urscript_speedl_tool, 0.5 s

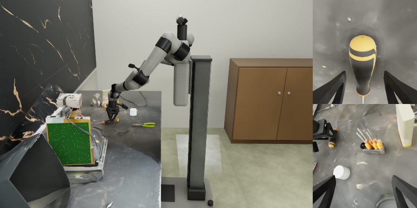R -184 641 2259, -59 60 -53, -36 40 85, 76. L -312 809 1916, -12 99 -7, 35 -2 -94, 52. Base. Camera 842, 0 34 94, 100 0 0

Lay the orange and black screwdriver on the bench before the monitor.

speedl(in_tool([0.000, 0.000, 0.000, 0.00, 0.00, 0.00]), a=5) # right
rq_move(41) # right
speedl(in_tool([0.015, -0.003, 0.027, 0.00, 0.00, 0.00]), a=5) # left
rq_move(103) # left
set_base([0.000, 0.000, 0.000])
